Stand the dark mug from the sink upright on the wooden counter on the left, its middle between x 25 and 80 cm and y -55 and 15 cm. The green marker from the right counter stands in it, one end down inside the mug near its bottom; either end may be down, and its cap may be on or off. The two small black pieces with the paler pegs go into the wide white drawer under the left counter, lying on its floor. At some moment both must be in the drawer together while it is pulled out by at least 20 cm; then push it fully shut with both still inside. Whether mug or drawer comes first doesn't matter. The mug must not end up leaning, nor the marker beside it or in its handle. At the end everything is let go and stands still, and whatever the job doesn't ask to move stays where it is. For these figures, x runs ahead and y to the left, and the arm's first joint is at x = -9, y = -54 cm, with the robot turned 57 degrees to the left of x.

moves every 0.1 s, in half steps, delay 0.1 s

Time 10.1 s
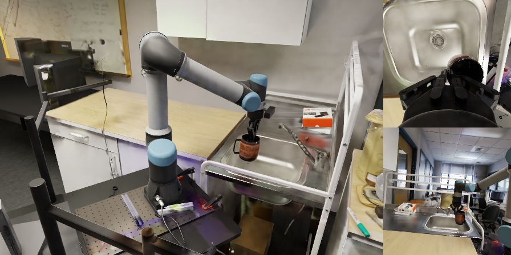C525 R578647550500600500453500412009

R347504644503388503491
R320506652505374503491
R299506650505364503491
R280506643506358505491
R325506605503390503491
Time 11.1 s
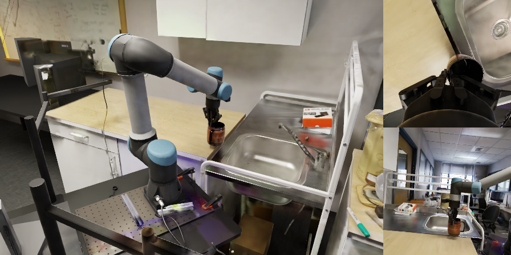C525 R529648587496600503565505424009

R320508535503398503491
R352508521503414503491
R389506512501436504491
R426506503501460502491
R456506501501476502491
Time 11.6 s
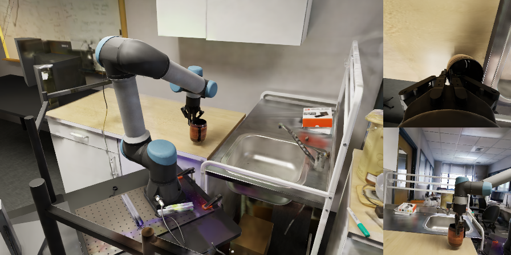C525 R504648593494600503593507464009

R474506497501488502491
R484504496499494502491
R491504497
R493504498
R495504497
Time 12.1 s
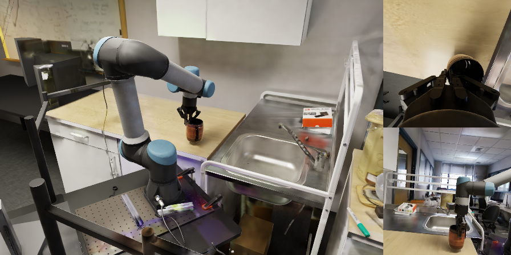C525 R501649593493600503595508471009

R498502499
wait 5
R500512500
R500524500
R500524500
R500524500
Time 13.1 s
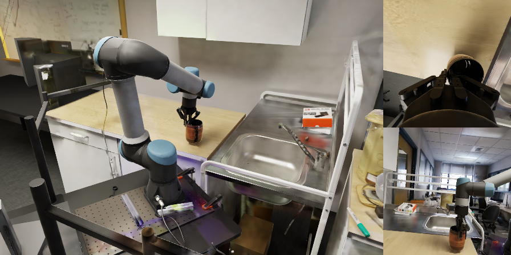C525 R500650592492600502596508472009

R500520500
R500516500
R501512502
R502508501
R502506501
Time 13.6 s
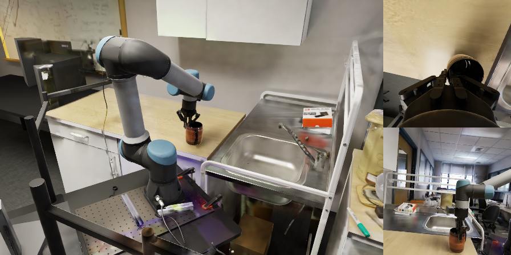C525 R500653592492600502596508472009

R500504500501500498525
R500502500501500498525
R500502500501500498525
R500500500500500500525
R500500500500500500518
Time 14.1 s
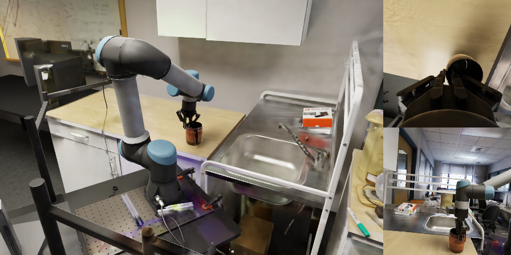C525 R500654592492600502596508472024

hold
hold
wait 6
R502486501500500500509
R502474501500500500509
R502464501500500500509
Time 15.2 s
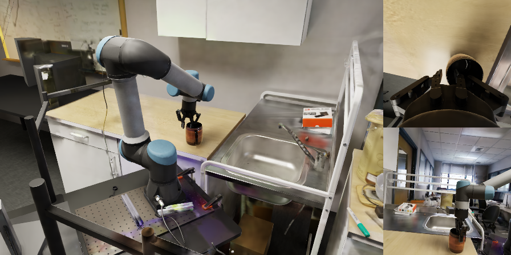C525 R500653592492600502596508472034

R502456499500500500509
R502452499
R502450499
R502448501
R502456501
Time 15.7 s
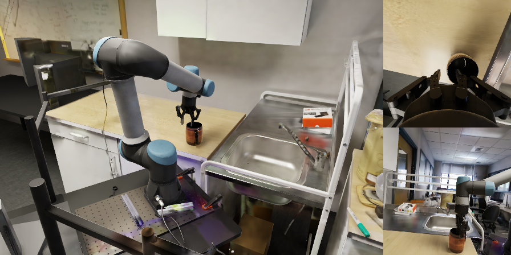C525 R500647592492600501596508472043

R502468501
R501480502
R500488500
R500494500
R500496500
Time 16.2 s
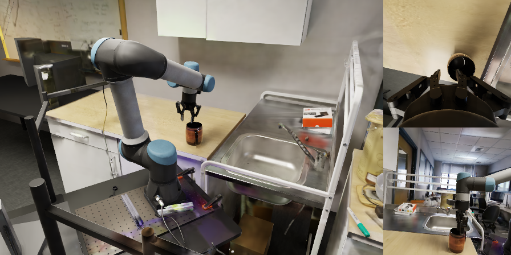C525 R500643592492600501596508472043

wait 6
R506500500
R519500501
R541498498501500502500
R567496495502500506500
R597496490502500508500
R626494481505498511500
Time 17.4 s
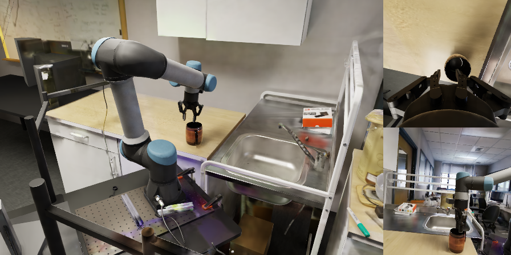C525 R504642592492600502596509472043

R654492471508498512500
R681492456510498514500
R703490439512498513500
R722488417515498514500
R737488394519500513500
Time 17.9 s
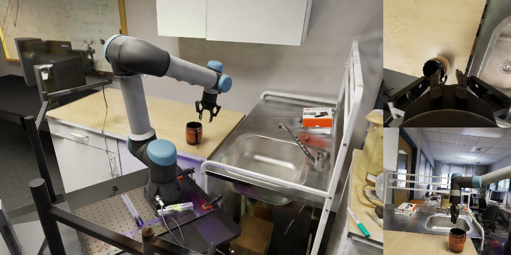C525 R527640588486599506595516473043

R686490409516500510500
R690490387517500509500
R697490362521500508500
R713488326526502505500
R669492353522502504500
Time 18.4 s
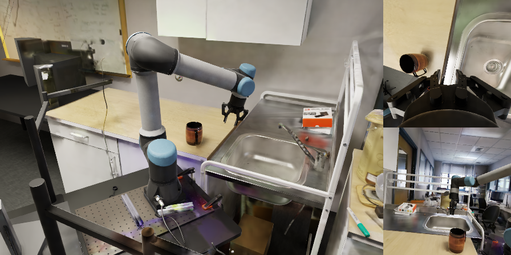C525 R558638572480597515594523475043

R673490325525502501500
R671490297527502498500
R632494333522502498500
R636492299525504493500
R631492269528504489500
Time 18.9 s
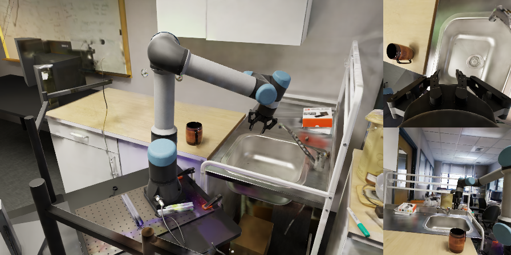C525 R584636546480594528594526477043

R602494311522504491500
R599492278523504487500
R589492252524506482500
R567494298519506486500
R559494272521506481500
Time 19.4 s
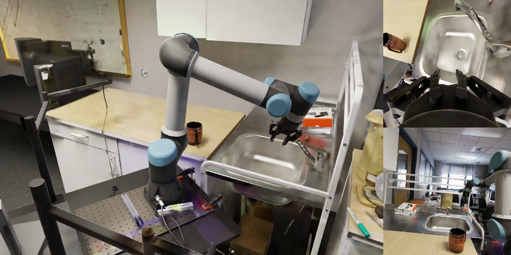C525 R601634515487591540595523478043

R546494255521508479500
R531496303516506483500
R521496285516506478500
R508496276514508477500
R499496265515508475500
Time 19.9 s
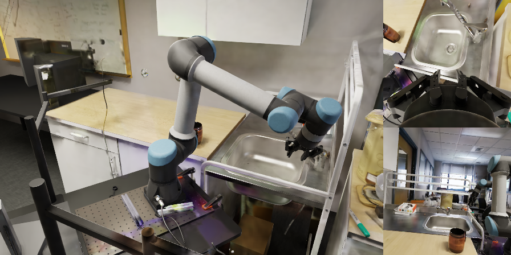C525 R608633482497587549596516477043

R488496264513508473500
R478496279511508474500
R472498308508508477500
R472498343507508481500
R476500386504506486500
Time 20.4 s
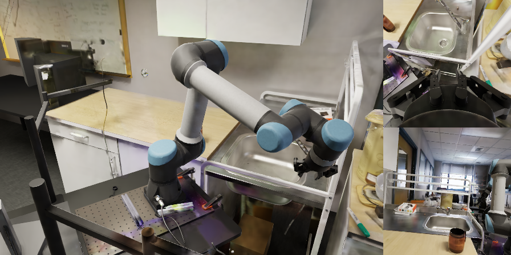C525 R606631449511583554596505473043

R483502428503504491500
R489504457
R494504479
R497506489
R498506494
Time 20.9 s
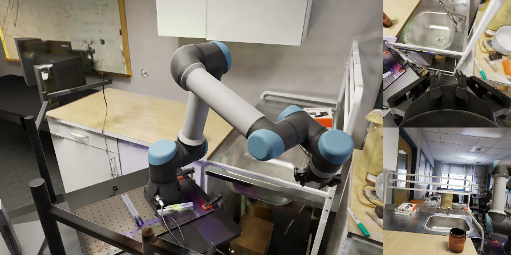C525 R604631438516582555596500471043

R499506496
R499504498
hold
hold
hold
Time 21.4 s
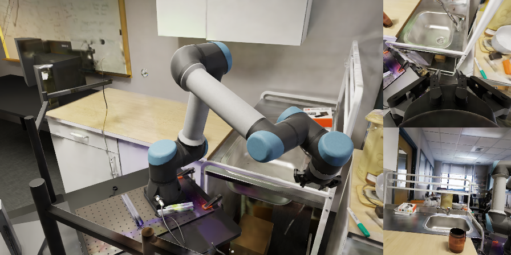C525 R604632438517582555596500471043

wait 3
R510502497
R533508490502494499500
R567518480506490498500
R608536472510484499500
R645556467514478498500
R675580471516474497500
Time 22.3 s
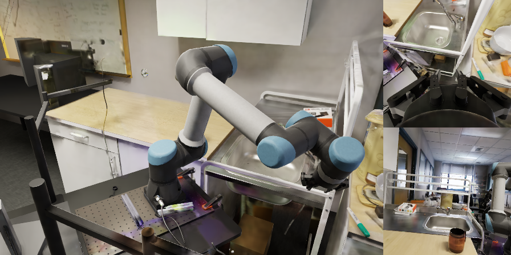C525 R611634435515581557597500474043

R694604478518472497500
R698626493518470497500
R690640508518472497500
R671642520518474497500
R642632528516478497500
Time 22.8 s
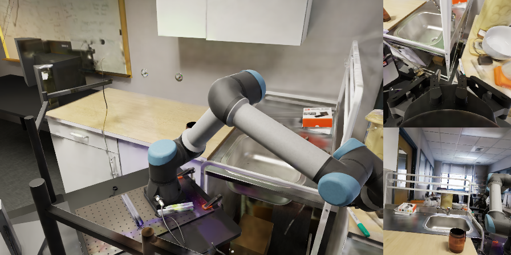C525 R638649432508575566599500488043

R604604527512482498500
R567572522508488500500
R538544516504492501500
R520524511
R511512507
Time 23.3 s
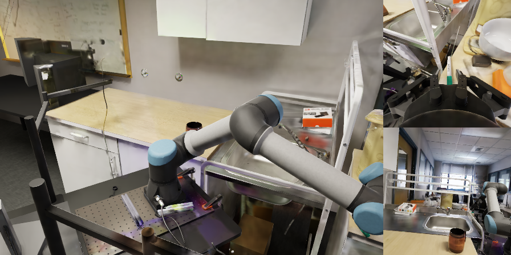C525 R653663434502571570600500496043

R506506507
R504504505
R501502504
hold
hold
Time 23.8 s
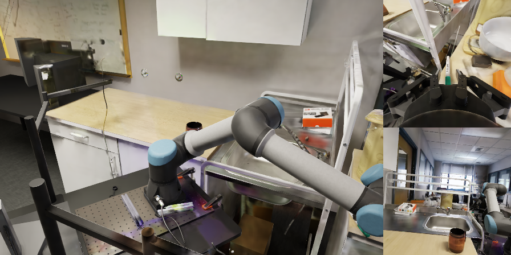C525 R654664435502571571600500497043

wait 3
R499510504500500500493
R498522509500500500493
R498530513500500500493
R498532515
R500532515
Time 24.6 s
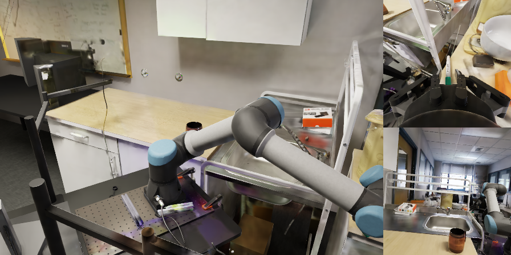C525 R654666436501571571600501498037

R500532513
R501528510
R500526508
R502518506
R501512504
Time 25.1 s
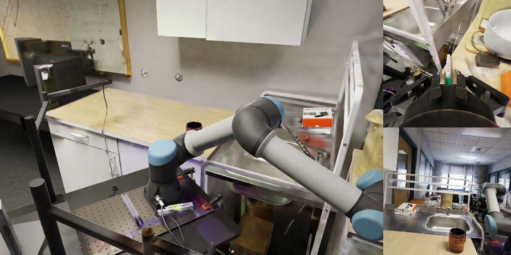C525 R654670438501571571600500498036

R501508502500500500464
R501506502500500500464
R501504502500500500464
hold
R502500499500500500476
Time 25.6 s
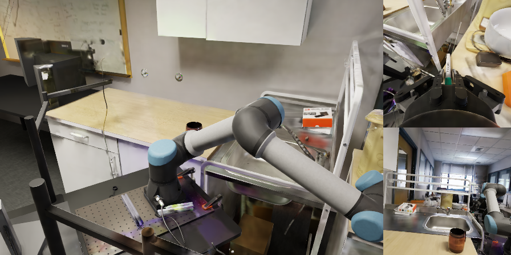C525 R654671438501571571600500498019

R504496499500500500486
R504496499500500500486
R502496499500500500486
R501496498
R501496498
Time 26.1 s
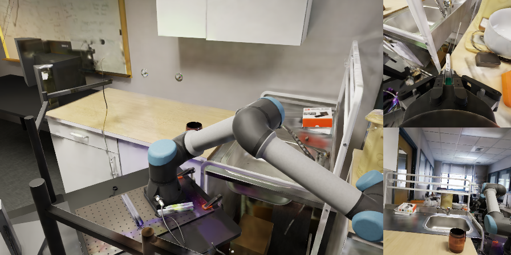C525 R654671438501571571600500498014

R501496498
hold
R499486496
R499474496
R496464495
R496454493
R497448490
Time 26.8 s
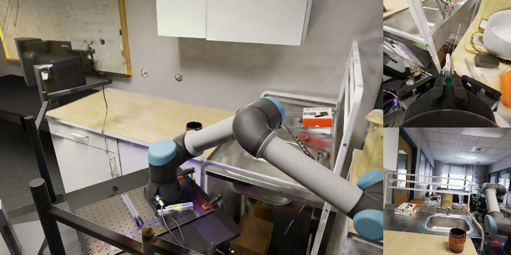C525 R654669438501570571600501498014

R497448489
R497458490
R497468490
R498476492
R498482494
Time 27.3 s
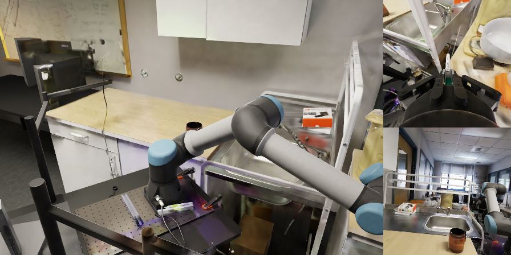C525 R654664437501570571600501498014

R498486494
R498488494
R499490496
R499492496
R499496498
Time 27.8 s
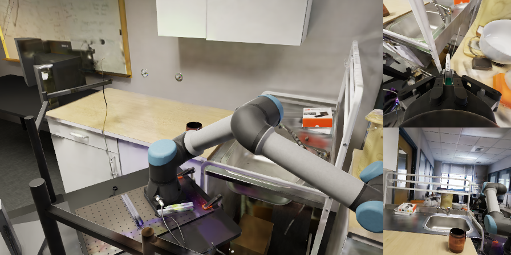C525 R654662437501571571600500498014

hold
hold
hold
R501504502
R501504502
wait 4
R493496496496500501490
R473478485485498500490
R442450467471496500490
R404414445452496502490
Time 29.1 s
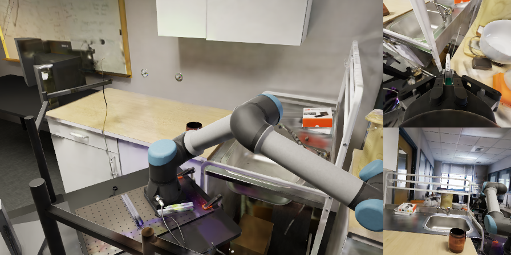C525 R653661436501572569600500498014

R365384426434498503490
R329360411420500503490
R302346405407504503490
R340376425425506501490
R328374428423510502490
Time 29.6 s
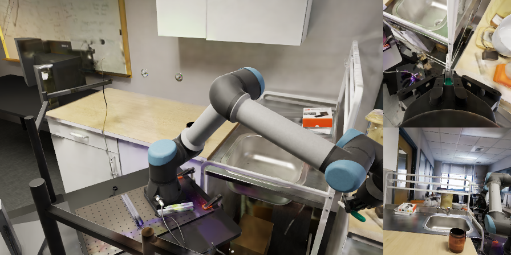C525 R633645426499591542600501500014

R326378435425514501490
R320380441425518501490
R331390450430518502490
R364412463444516502490
R407440476463512501490
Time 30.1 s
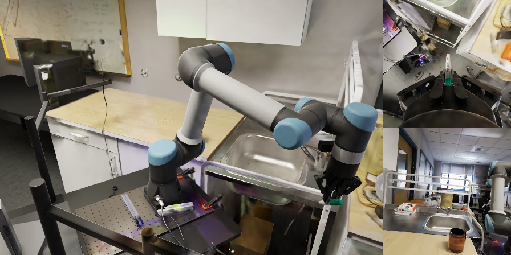C525 R607628416499600505600501493014

R444462486477508501490
R469478493487504500490
R484488494494502500490
R491492497
R495494497
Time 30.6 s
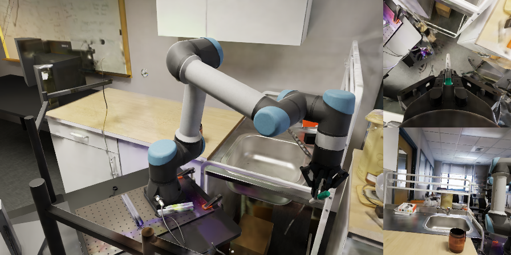C525 R598623414499600492599501489014

R498494499
R499496498
hold
hold
hold
